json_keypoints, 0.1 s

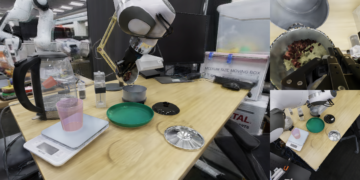R 702 -72 139, 18 64 -75, -96 30 2, 9. Camera 142 -441 290, 84 44 -32, 47 -88 3
{"arm": {"points": [679.8, -148.8, 228.4, 715.3, -76.4, 138.3, 687.9, -68.0, 138.9]}}

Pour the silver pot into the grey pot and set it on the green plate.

{"arm": {"points": [684.0, -168.3, 209.7, 720.1, -81.6, 134.3, 700.9, -75.9, 134.3]}}
